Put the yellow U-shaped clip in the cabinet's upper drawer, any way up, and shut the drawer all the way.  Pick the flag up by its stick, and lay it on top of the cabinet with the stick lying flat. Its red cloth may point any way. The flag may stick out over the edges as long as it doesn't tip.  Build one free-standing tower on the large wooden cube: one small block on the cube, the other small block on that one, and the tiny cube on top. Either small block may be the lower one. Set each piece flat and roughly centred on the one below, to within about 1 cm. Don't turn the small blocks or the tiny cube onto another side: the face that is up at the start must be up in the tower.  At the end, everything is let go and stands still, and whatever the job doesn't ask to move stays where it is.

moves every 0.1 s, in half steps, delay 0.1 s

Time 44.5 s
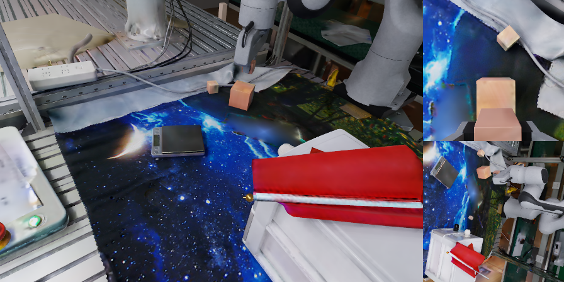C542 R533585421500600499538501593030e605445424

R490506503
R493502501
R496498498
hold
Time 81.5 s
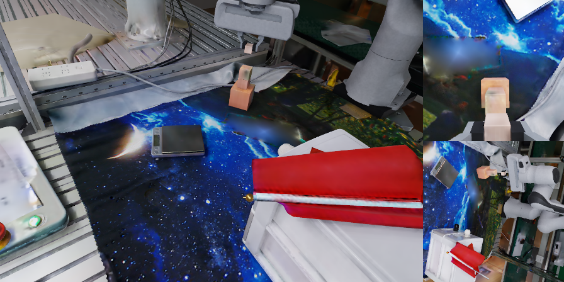C542 R531571421500600500408500538019e617441428

R503494497
R503494497
R503494497
R503494500
R503496500
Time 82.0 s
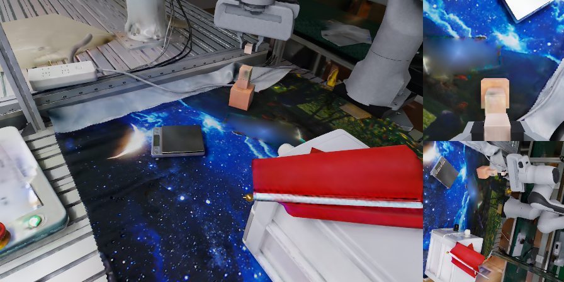C542 R531571421500600500407500538019e617441428

R503496500
R504496499
R504496499
R504506499
R506516501
R506534501
R507550499
R506558501
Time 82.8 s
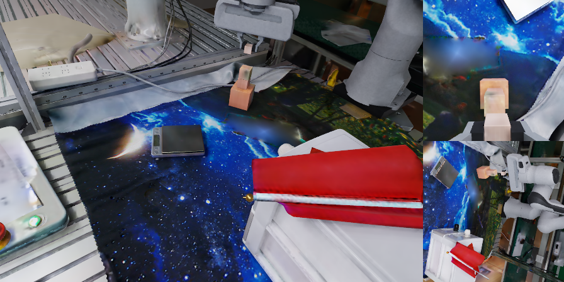C542 R531572421499600500407499538019e616441428

R504562499
R500556500
R500548500
R497536500
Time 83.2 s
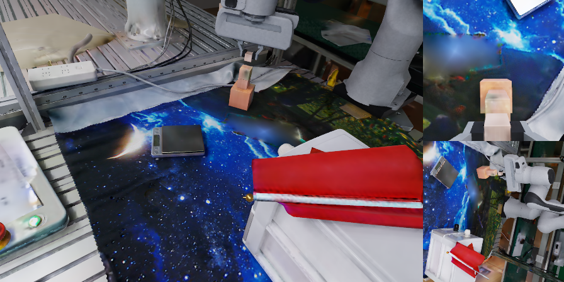C542 R532578421499600499408499538019e612442428

R497526500
R497520500
R497518500
R497518500
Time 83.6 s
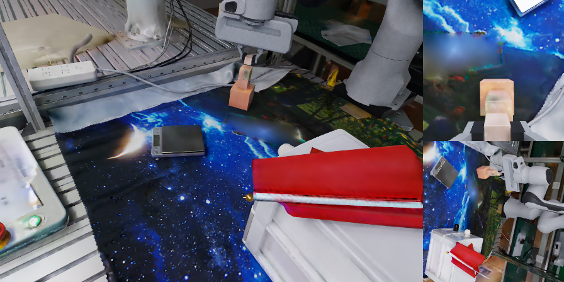C542 R532579421499600499408499538019e610443428

R497518500
R497516500
R497514500
R494508499
R493502498
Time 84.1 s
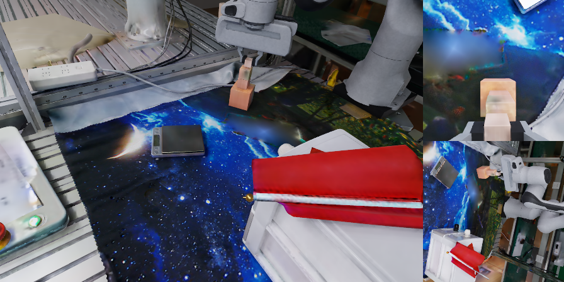C542 R533581421500600500407500537019e608443428

R494498499
R497496500
hold
hold
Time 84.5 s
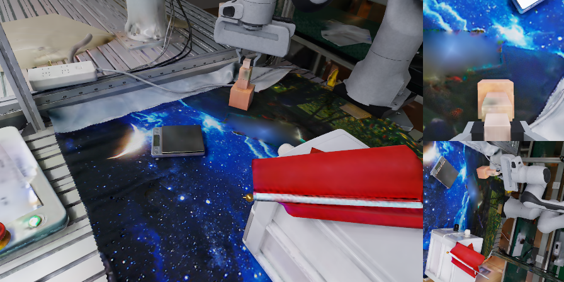C542 R532581421499600500408500538019e607444428

hold
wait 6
R503498500500500500533
R503498500500500500533
R503498500500500500524
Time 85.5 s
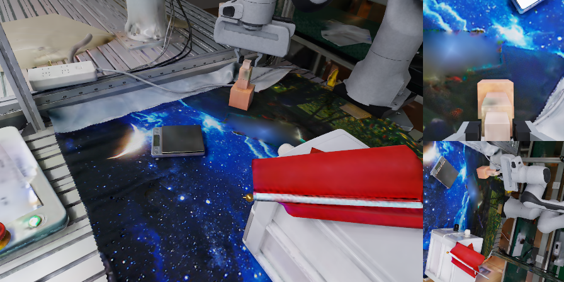C542 R532581421499600500408500538049e607444428

hold
hold
hold
hold
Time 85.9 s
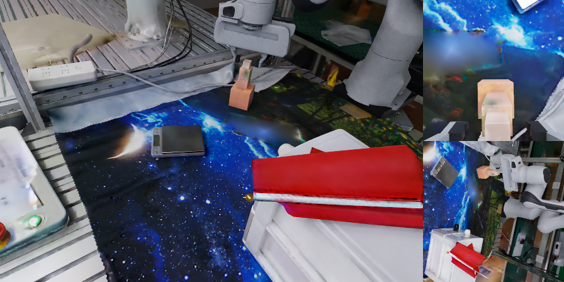C542 R532581421500600500408500538050e609443428

hold
R502484499
R502472499
R502436499500500500529
R500402500500500500529
R499374498500500503516
R497360497
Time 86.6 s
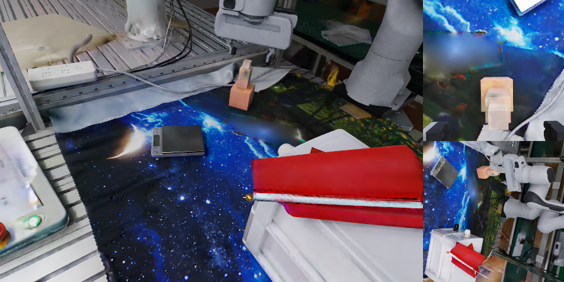C542 R532575422501600501408501538080e614442428

R501382494
R502412493
R502452493
R501482494
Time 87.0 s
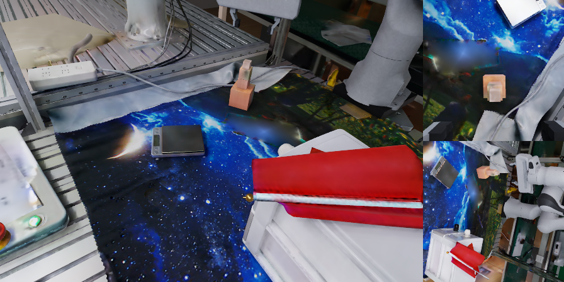C542 R532556422499600502408498538077e630439428

R498500494494502499500
R498504494493502498500
R498504494493502498500
R496504493494502499500
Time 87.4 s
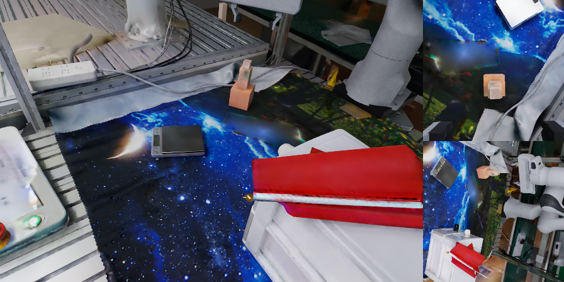C542 R532556422499600502408498539077e632439428

R496504493
R495504494
R495504497
R494504499
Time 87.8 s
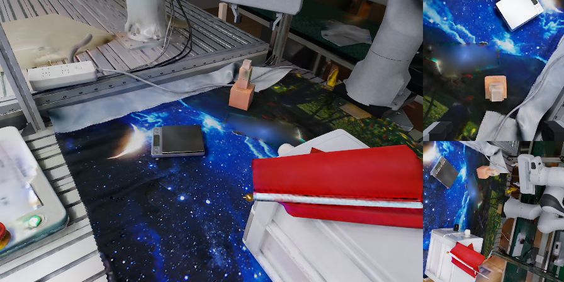C542 R532556421499600500408499540077e632439428

R496504501
R496504501
R496504501
R496502501
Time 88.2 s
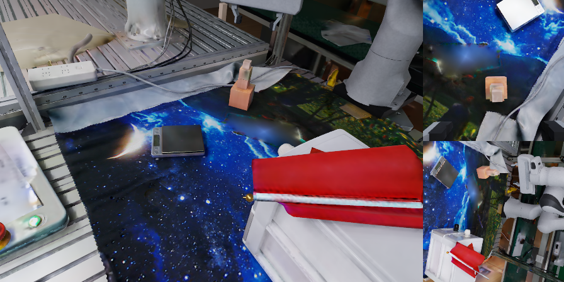C542 R533556421500600500408500539077e632439428

R494502499
R496500501
R496500501
hold
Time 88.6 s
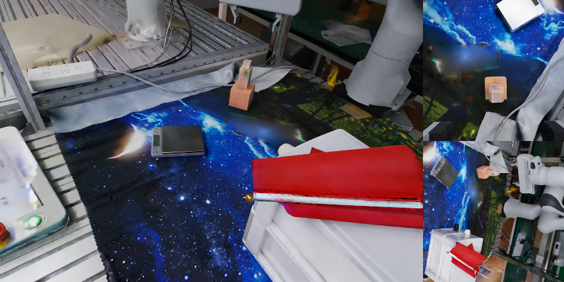C542 R532556421499600500408499539077e631439428

hold
hold
hold
hold
